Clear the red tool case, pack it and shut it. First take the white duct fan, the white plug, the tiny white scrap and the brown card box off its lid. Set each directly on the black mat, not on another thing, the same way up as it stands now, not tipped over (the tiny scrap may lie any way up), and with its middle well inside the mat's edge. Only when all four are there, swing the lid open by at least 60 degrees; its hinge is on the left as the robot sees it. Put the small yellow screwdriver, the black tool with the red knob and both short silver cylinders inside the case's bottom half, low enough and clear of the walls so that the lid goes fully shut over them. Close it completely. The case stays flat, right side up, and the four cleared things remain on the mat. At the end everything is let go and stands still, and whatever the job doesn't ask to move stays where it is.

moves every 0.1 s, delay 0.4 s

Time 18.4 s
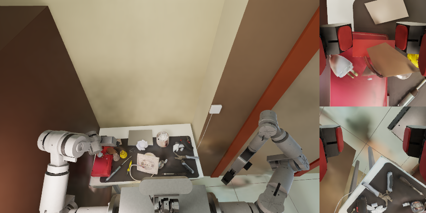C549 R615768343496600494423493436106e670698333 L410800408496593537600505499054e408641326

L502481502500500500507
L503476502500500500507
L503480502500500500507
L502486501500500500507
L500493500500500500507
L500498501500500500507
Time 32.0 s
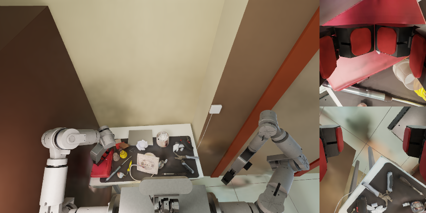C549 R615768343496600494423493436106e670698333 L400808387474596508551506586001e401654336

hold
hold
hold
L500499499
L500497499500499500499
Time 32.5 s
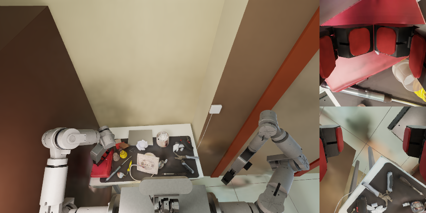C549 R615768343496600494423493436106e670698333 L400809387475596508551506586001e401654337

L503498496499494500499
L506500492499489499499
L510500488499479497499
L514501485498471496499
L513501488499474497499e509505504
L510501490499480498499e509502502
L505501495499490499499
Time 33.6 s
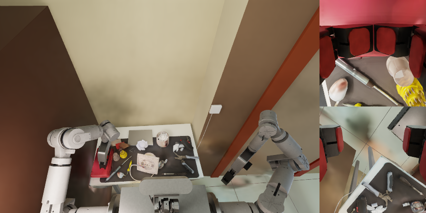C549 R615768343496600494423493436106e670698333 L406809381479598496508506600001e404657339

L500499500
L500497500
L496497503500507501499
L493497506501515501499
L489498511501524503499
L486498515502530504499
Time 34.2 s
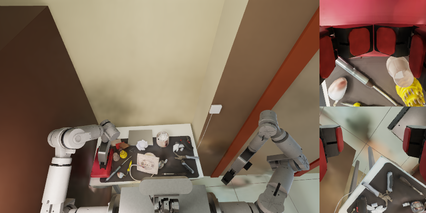C549 R615768343496600494423493436106e670698333 L406809380479598495506507600001e404657339

L487500513502520503499
L489500510501509502499
L494502506500503501499
L498504502
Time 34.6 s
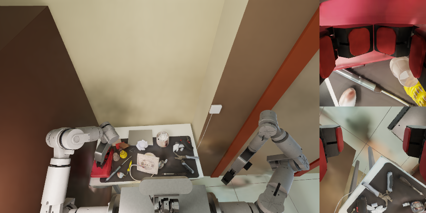C549 R615768343496600494423493436106e670698333 L403808383476597501532507594001e404655337

L499503500
hold
hold
hold
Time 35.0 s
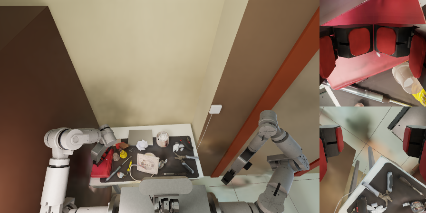C549 R615768343496600494423493436106e670698333 L399808386473596506545507589001e403654337

L500501500
L500503500
L500502500
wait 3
L502499499500498500500
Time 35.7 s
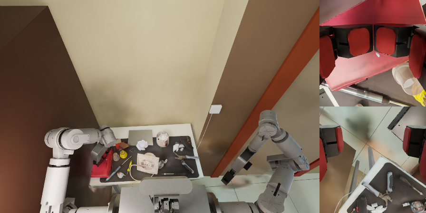C549 R615768343496600494423493436106e670698333 L399809386474596506545507589001e403655337

L503498498500496500500
L505499495500493499500
L508500493499491498500
L511500490499485497500
L514501487499479496500
L512501488499479497500
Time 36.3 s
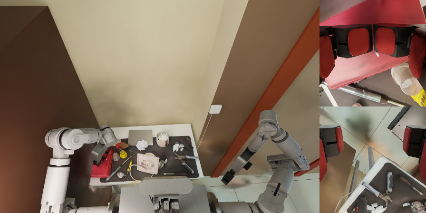C549 R615768343496600494423493436106e670698333 L400809386474596505541506591001e403655337

L510501491499481498500
L505501495499490499500
L501500498
L500500500
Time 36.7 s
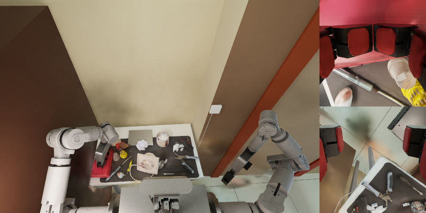C549 R615768343496600494423493436106e670698333 L404809382478597499519506598001e404656338

hold
hold
hold
hold
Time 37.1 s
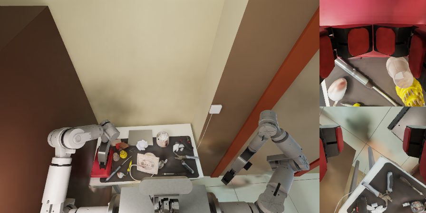C549 R615768343496600494423493436106e670698333 L406809380479598495506506600001e404657339

L500498500
L500496500
L497497502501508502500
L493498506501515505500
L489498510501520504500
L487499514501522502500
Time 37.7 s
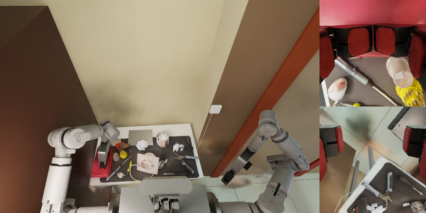C549 R615768343496600494423493436106e670698333 L406809380479598495506507600001e404657339

L487501513501519501500
L488502511501516501500
L493502506501508500500
L498503502
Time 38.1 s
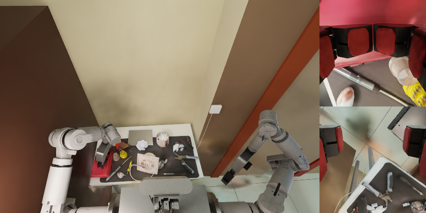C549 R615768343496600494423493436106e670698333 L403808383475597501529507596001e406655338

hold
hold
hold
hold
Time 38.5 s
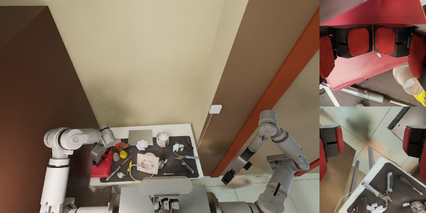C549 R615768343496600494423493436106e670698333 L399809386474596507545506589001e403654337

L501500500
L502500499
L505500497499497500500
L507500495499494500500
L508500495500493500500
L507501495500493499500
L504501497500496499500
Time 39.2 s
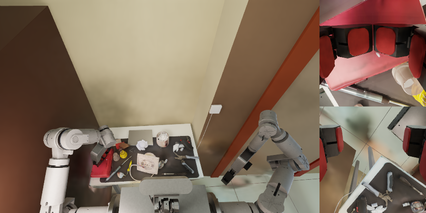C549 R615768343496600494423493436106e670698333 L399809386474596506544506590001e403654337

hold
hold
hold
L501500498
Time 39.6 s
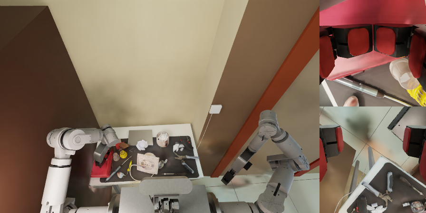C549 R615768343496600494423493436106e670698333 L402809384474597504536506593001e405655337

L502500497
L504500495499497500500
L506500493499494499500
L507500493500491499500
L506500494500489499500
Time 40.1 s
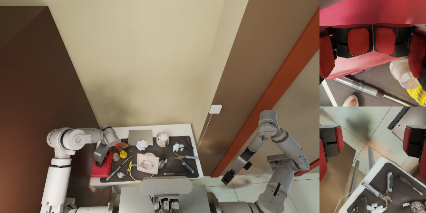C549 R615768343496600494423493436106e670698333 L402809384474597504536506593001e405655337

L504500497500494500500
hold
hold
hold
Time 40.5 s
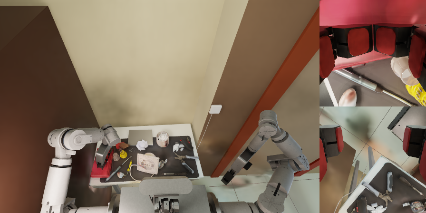C549 R615768343496600494423493436106e670698333 L405809381476597501526506596001e406655337

hold
L502501497499492500500
L504501494499484499500
L507501491500479499500
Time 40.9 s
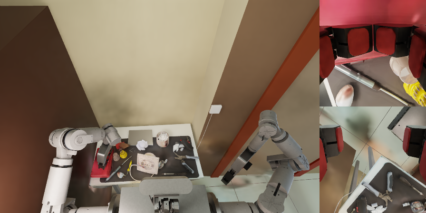C549 R615768343496600494423493436106e670698333 L406809381475597500523506597001e407656338

L510500491500477499500
L511501491500476499500
L511501491500476499500
L511501493500480499500
L510501494500483499500
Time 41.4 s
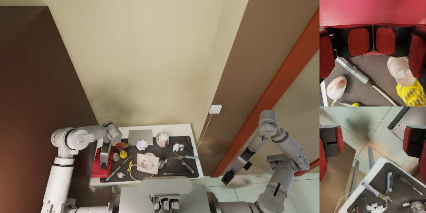C549 R615768343496600494423493436106e670698333 L408809379477597494499506600001e407657339

L508501496500487499500
L507501497500490500500e511501500
L503493498500495500500e512495497
L500486497
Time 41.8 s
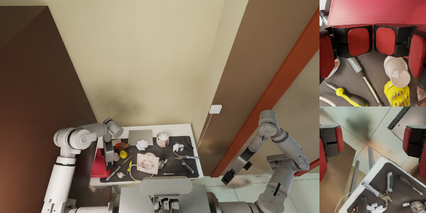C549 R615768343496600494423493436106e670698333 L412809376482598488467506594001e409659340

L500490499
L499497500
hold
hold
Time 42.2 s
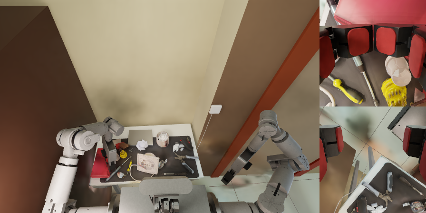C549 R615768343496600494423493436106e670698333 L415808375484598486457506590001e411659340

L491501503499511501500
L482501506499522502500
L477503509500526502500
L477505510500527502500
L485504508500518502500
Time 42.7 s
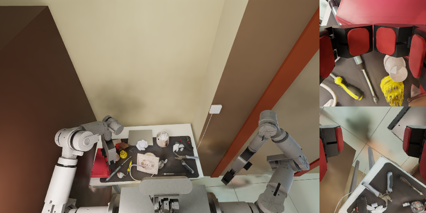C549 R615768343496600494423493436106e670698333 L414806375483598487459506591001e411657339

L492503504500508501500
L497502502500503500500
hold
hold
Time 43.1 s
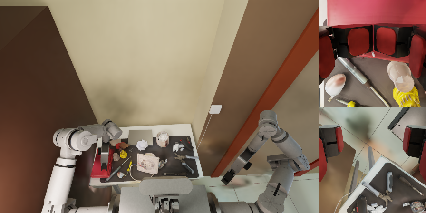C549 R615768343496600494423493436106e670698333 L405808377476597492493507600001e410656338

hold
L505501493500488499500
L511501486500476498500
L513502485500474498500
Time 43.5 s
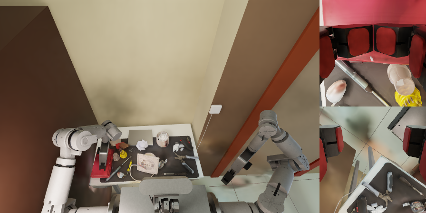C549 R615768343496600494423493436106e670698333 L404809378476597493498506600001e409656339

L511502487500476499500
L508502493500485499500
L506501498500493499500
L507501501501494499500
L509501502501493499500e508499500
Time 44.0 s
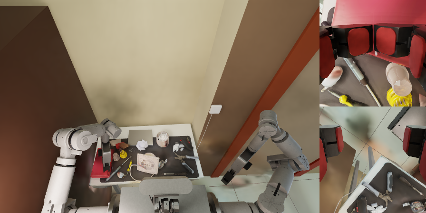C549 R615768343496600494423493436106e670698333 L408809374481597487469506595001e409657339

L511501503501491498500e510501500
L513501503501489498500
L512501503500489499500
L509500503500490500500
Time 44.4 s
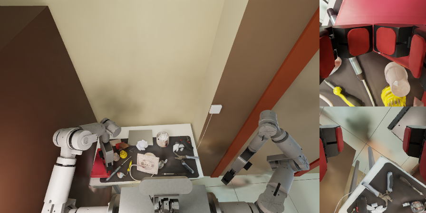C549 R615768343496600494423493436106e670698333 L411809373484598486456506589001e409657339

L507501502500492500500
L505501501500495500500
L501494495500506500500e511490493
L497486490500515500500e511480486
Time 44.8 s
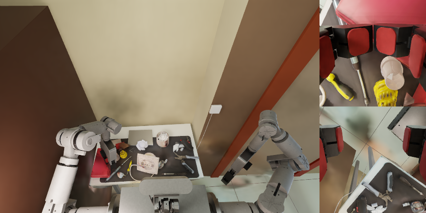C549 R615768343496600494423493436106e670698333 L415810375488598485443506582001e412658340

L498490493500510499500
L499497499
hold
hold
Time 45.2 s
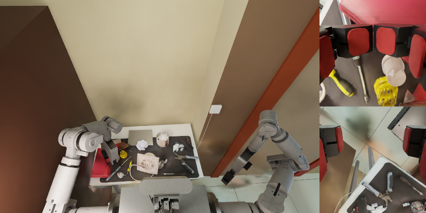C549 R615768343496600494423493436106e670698333 L417808374488598485444506583001e414658339

hold
L502499494501506501500
L503499487501512502500
L510500486502520503500
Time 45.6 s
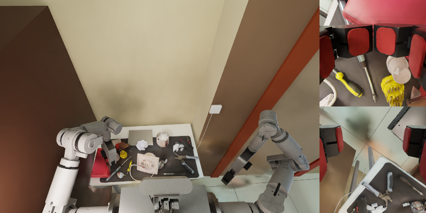C549 R615768343496600494423493436106e670698333 L416806373488598486449506586001e415654337

L515502487502525503500
L515503490501526502500
L513503493500524502500
L506508498500516503500
L501513501500510503500e499509508
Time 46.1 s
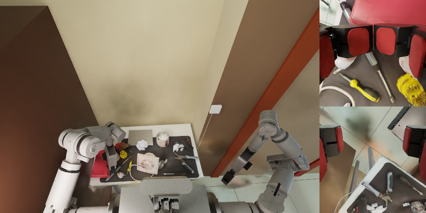C549 R615768343496600494423493436106e670698333 L419807367482598490468504595001e421650333

Re502496497 L499512501500505502500e493510511
Re503495497 L498509500500501502500
L495506501500500502500
L492505502500500502500
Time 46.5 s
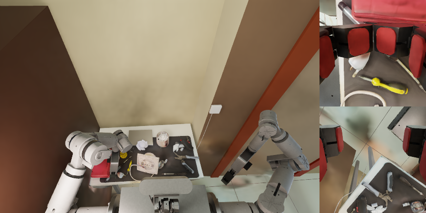C549 R615768343496600494423493436106e670698333 L424809366477597497497503600001e428649330

L489503504501500507500
L487503503500500511500e512518509
L486503502500501514500e506529517
L486503502500501516500
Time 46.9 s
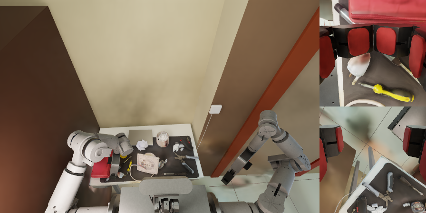C549 R615768343496600494423493436106e670697333 L422813365474596497499503600001e428653333

L487501500500500510500
L490501498
L492499498
L494499498
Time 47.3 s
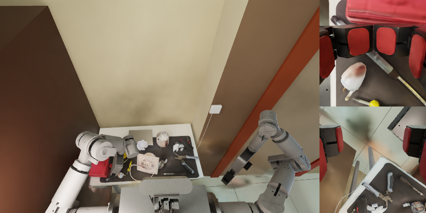C549 R615768343496600494423493436106e670697332 L417814367458591497498503600001e431661337

L496496498
L496494499
L496492500
L496491499
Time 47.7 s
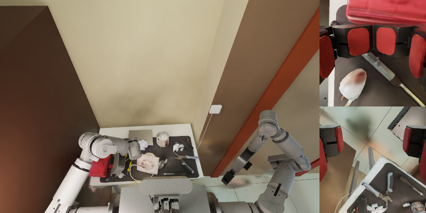C549 R615768343496600494423493436106e670697332 L415815366454589497499503600001e431666340

L496490499
L496490499
L503495499
L510500499
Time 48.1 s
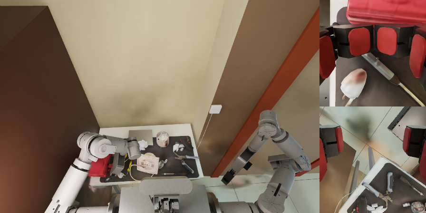C549 R615768343496600494423493436106e670697332 L415813366455589497500503600001e430664339

L508507499
L505513498
L501512500
L496510500
